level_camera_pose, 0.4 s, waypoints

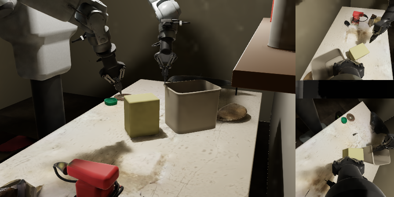R -99 329 1007, 22 92 32, 89 -32 32, 0. L 68 314 1103, -4 89 -45, -99 1 12, 0. Camera 505, 0 33 94, 100 0 0
R475582502522592532589468532000 L517578526496589455401501512000

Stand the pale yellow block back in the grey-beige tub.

R476583502522593531589468532000 L513581524494589454401502516000
